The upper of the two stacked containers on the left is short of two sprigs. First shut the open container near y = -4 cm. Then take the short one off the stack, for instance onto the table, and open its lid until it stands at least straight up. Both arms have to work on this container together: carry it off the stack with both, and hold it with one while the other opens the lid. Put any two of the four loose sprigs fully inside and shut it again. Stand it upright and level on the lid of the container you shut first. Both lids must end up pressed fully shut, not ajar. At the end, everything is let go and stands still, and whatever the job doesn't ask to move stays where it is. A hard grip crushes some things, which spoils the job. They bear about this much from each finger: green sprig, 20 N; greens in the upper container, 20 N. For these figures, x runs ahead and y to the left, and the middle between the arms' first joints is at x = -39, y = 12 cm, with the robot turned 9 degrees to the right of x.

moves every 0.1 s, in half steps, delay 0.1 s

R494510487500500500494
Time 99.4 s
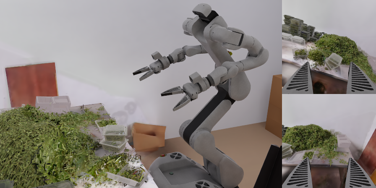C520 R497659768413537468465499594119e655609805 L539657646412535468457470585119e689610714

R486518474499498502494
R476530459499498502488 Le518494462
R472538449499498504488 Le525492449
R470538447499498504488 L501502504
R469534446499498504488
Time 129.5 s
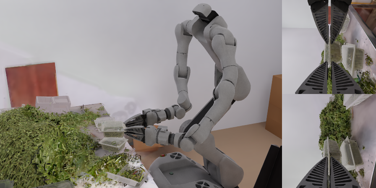C520 R483691651412503453503600500007e584649758 L484691632408502539503600500010e612630627

R496500505
R496498505
R496498505
R496498505
R497500503
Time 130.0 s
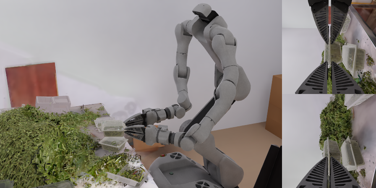C520 R483691651412502453503600500007e583649759 L485690632408502539502600500010e614630627

R497500503
R497500503
R495500515499498502500 L500500513499496502500
R490500526499492502500 L497500526499490502500
R484506550502484501500 L499506551500484500500
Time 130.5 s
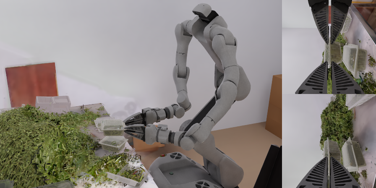C520 R482690652412501452501600500007e582650763 L484689633407501537501600500010e617632629

R480508567503480499500 L499508568501480498500
R482508562502482501500 L501508562501482498500
R478506560502482501500 L499506561502482501500
R474504565500480500500 L494504568502480501500
R472504571500478500500e466488617 L494502574502478501500
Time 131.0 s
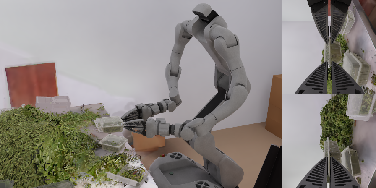C520 R478690666421502439502600501007e571656789 L482690647402502522502600499010e635642643

R481502546502484501500e484490573 L497502548500484500500
R487508546502484501500 L497506548501484498500
R484506556501480498500 L492504557501480498500
R478504566500478500500 L489502571503478499500
R486500544500486500500 L492498544502484501500
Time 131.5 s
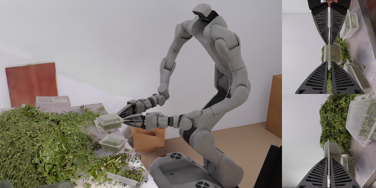C520 R472691679431502427502600501007e564652810 L481691663400502506502600499010e642650660

R485500541500486500500 L491498542502484501500
R477500551500480500500 L486498555500480500500e492516567
R473498563501476503500 L484498567502478501500
R483498541500484500500e484478532 L491496543500486500500
R481500540500486500500e485482522 L489498543500484500500
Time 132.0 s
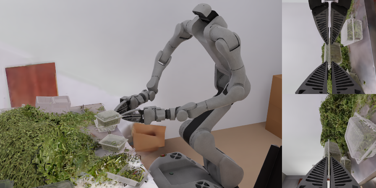C520 R465690692444501417501600501007e555644824 L477690678400502491502600500010e641654679

R481506553501482498500 L486502555500480500500
R475504563501478498500 L484502567502478501500
R481498540500484500500 L487498542502484501500
R477498539500484500500 L485498541502484501500
R474498548500480500500 L483498553500480500500
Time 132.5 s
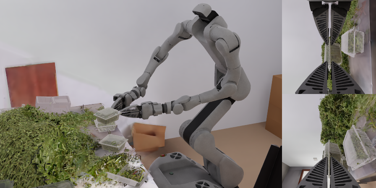C520 R461691703455502411501600501007e549639827 L475691690403502478502600501010e634655694

R469498557502480501500 L479498565500478500500e420494556
R476496538500488500500 L483496541500484500500e433498520
R478498530500488500500e474504467 L483496530497488501500
R483500528499486502500 L485500529497486501500
R483504530498490499500 L484500532500486500500
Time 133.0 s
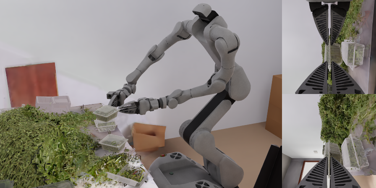C520 R456691714469502405500600502007e541637822 L472691703406502465502600501010e620654704

R484500522498492499500 L487498525500488500500e433488514
R486504514500494500500 L490502516500492500500e439492499
R489506507500496500500 L489504507496494501500
R492508504 L492506504
R495504502498498499500 L495502502
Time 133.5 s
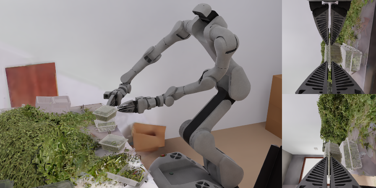C520 R453693719474502403500600502007e535638811 L470693709409502458502600501010e607651709

R498504499e488504462 L498502499
R499506497 L499506496e475500482
R499508497 L498506495e471500481
R498504495 L496502492
R499506496 L499504491
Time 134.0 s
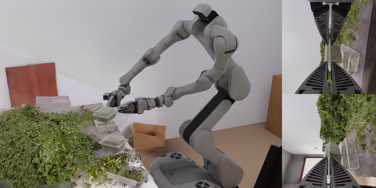C520 R452695719475502403500600502007e533639802 L469695710409502458502600501010e601650707

R501506498 L500504494
R500504500 L499502496e484498490
Le486498491
L498498493
L498498493
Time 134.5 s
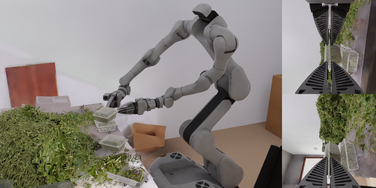C520 R452696719474502403500600502007e532639798 L469696710409502458502600501010e599650706

L498498493
hold
hold
R502500501500500500523 L499500497500500500520
R502500501500500500523 L501500498500500500520
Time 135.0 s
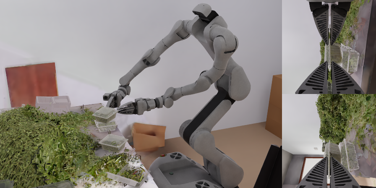C520 R452696719474502403500600502011e532639798 L469696709410502457502600501013e599650706

R502502501500500500514 L500500500500500500513
hold
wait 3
R501500503 L502502501
R502500505 L506500502
R506502517 L516500508
